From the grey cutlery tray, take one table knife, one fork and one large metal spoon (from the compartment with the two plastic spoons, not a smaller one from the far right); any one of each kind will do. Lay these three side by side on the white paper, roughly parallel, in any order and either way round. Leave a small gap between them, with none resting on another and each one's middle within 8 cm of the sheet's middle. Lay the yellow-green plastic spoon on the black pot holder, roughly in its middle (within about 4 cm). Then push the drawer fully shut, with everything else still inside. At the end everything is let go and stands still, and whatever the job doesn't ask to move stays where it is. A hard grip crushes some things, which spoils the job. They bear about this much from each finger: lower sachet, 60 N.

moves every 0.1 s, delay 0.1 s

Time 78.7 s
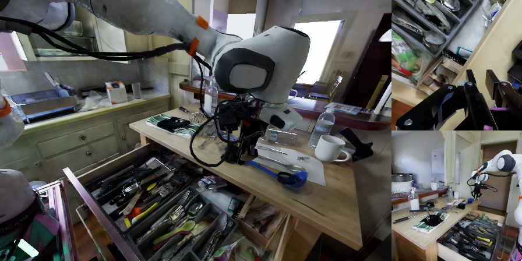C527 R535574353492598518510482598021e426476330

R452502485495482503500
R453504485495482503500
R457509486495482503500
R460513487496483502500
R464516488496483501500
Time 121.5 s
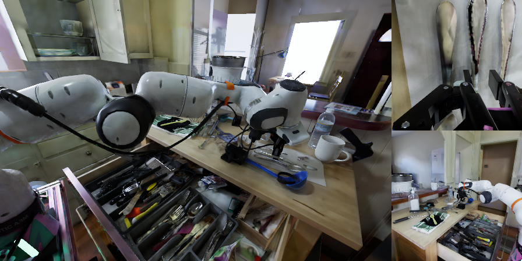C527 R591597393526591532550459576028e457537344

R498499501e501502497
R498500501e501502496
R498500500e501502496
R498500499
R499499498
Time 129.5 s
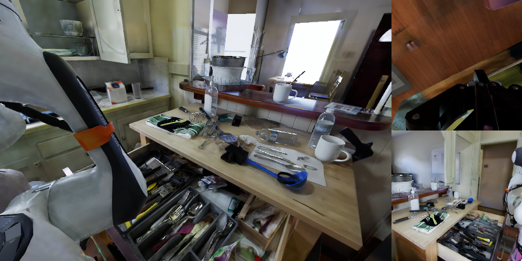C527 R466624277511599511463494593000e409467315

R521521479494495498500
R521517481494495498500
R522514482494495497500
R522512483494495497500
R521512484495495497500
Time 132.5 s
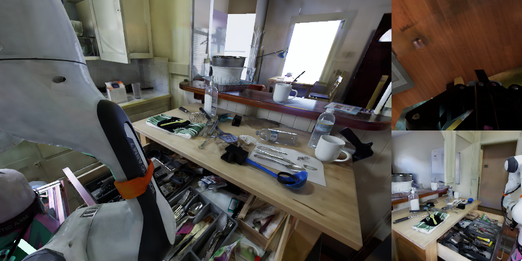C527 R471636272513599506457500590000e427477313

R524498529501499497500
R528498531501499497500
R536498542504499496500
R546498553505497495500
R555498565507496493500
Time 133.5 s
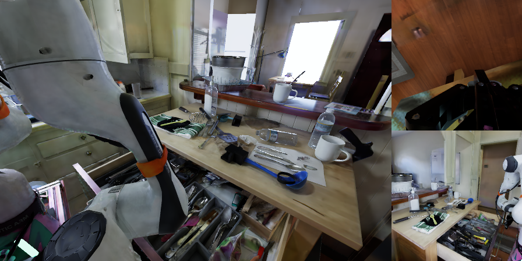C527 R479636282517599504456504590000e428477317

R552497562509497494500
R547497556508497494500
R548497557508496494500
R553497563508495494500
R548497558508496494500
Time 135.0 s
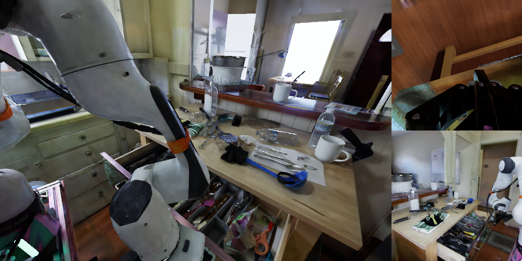C527 R497636304525596510453503588000e432480322

R553496565509495493500
R549496559508496494500
R549496560508496494500
R553496565509495493500
R549496560508496494500
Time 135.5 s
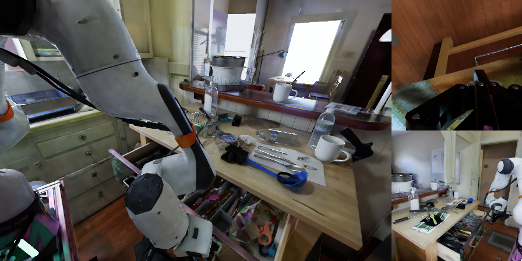C527 R503636311528595512451503587000e433482324

R554496566509495493500
R548496560508496493500
R549496560508496493500
R553495565509495493500
R548495559508495494500
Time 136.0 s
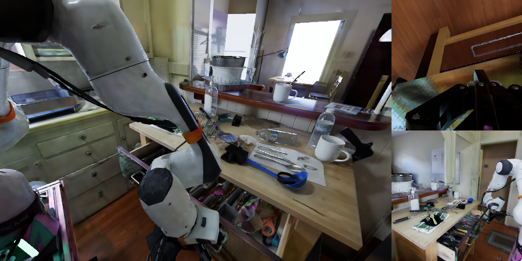C527 R510636319531594515450503586000e435483326

R553495566509495493500
R548495560508496493500
R548494561508496493500
R553494566509496492500
R548494560508496493500
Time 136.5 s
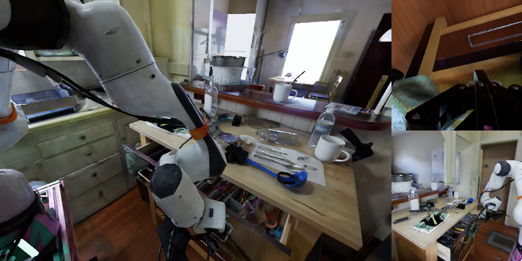C527 R516636326533593518448502585000e437486328

R553494566509495493500
R547493560508495493500
R548493561508496493500
R552492566509496492500
R547493560508496493500
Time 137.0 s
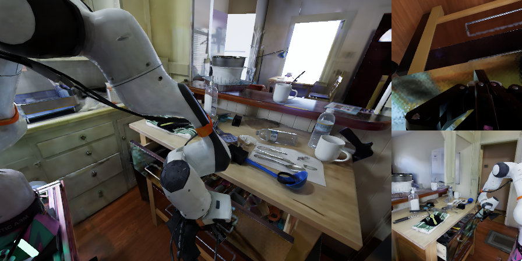C527 R522636334536591520446502584000e439488331

R552492567509495492500
R547492561508495493500
R546491560508496493500
R548491563508496493500
R544491557508497494500
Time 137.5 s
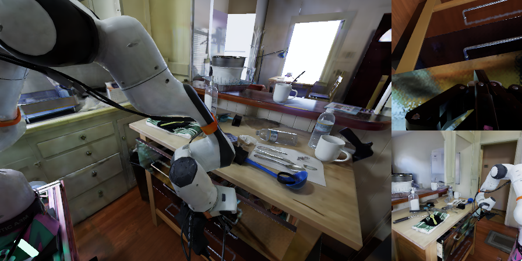C527 R528636341538589523445502583000e441491333

R546491560508497494500
R542491556507497495500
R544490557507498495500
R544490558507498495500
R544490558507498496500
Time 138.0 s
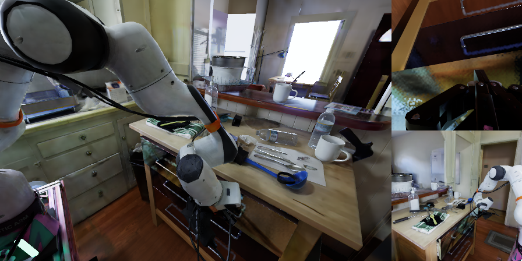C527 R533637347540588524444503583000e443494335

R542490556507498496500
R540490554507498496500
R538489552507498496500
R537489549506498496500
R536489548506498496500
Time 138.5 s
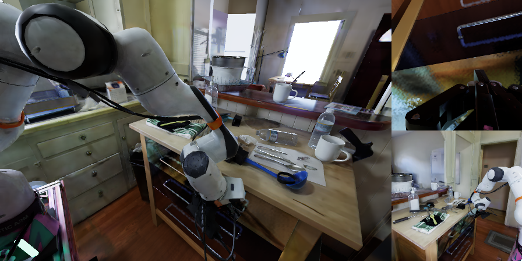C527 R537637352541588525444502583000e444496337

R535489548506498496500
R535490548506498496500
R534489546506498497500
R532489544506498497500
R530489542506498497500
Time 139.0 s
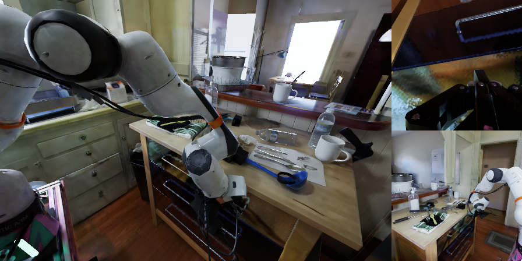C527 R540637355541588525444502583000e445497338

R529488541506498496500
R529488541506498496500
R529488541506498496500
R529488541506498496500
R529488541506498496500
R529488541506498496500
R529488541506498496500
R529488541506498496500
R529488541506498496500
R529488541506498496500
R529488541506498496500
R500500500500500500500
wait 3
R492497491
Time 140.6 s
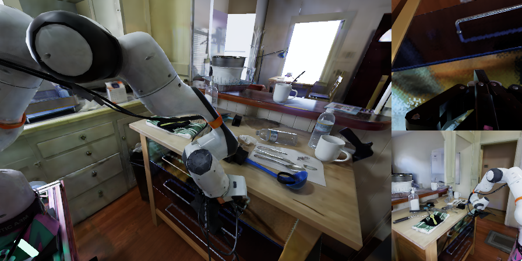C527 R540637355541588525444502583000e445497338

R485495482
R476490473499499502540
R469485468499498504540
R468483470500498504540
R463474469499497508540
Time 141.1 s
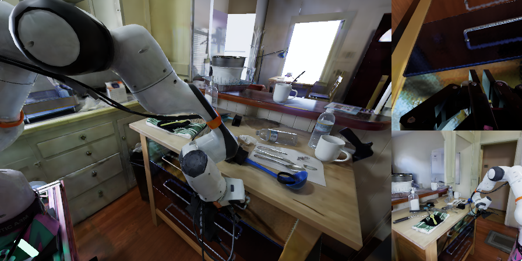C527 R536635347541588522446504584017e442493337

R459467467498496511540
R459466472498497512540
R460469479499498512540
R467480492500499510539
R474491500501500508530
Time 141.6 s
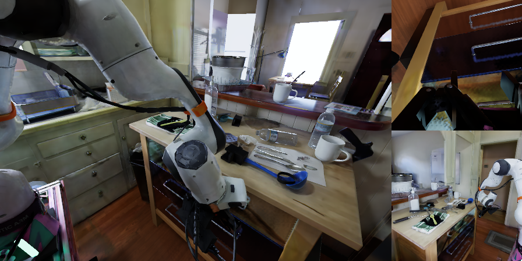C527 R528624333533592519442504582062e433483333

R481499505501500506521
R486504505501500505512
R489505504501499504500
R491504504501499504500
R494502503501500503500
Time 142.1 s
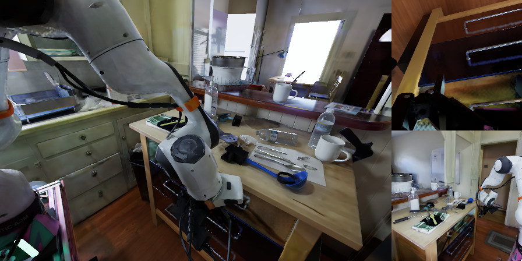C527 R523622333530593519442502581088e429479333

R497500502
R499499502
hold
hold
hold
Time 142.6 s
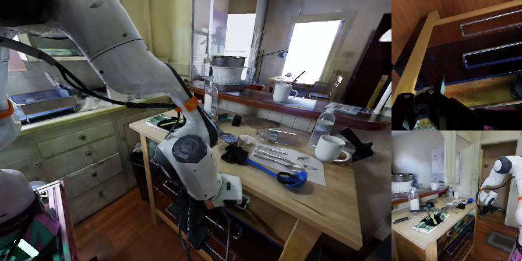C527 R522622334528594520442500582088e429479333

hold
hold
hold
hold
hold
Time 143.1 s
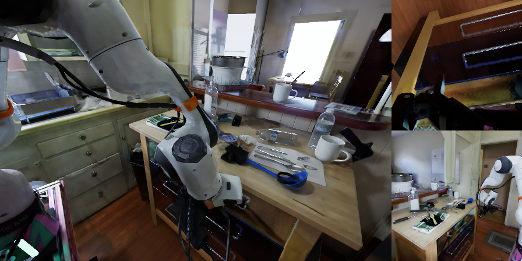C527 R522622334528594520442500582088e429479333

hold
hold
hold
hold
hold
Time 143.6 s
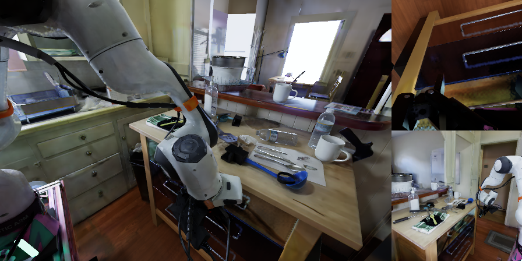C527 R522622334528594520442500582088e429479333

hold
hold
hold
hold
hold
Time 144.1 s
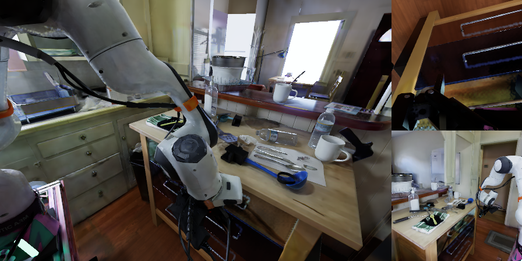C527 R522622334528594520442500582088e429479333

done
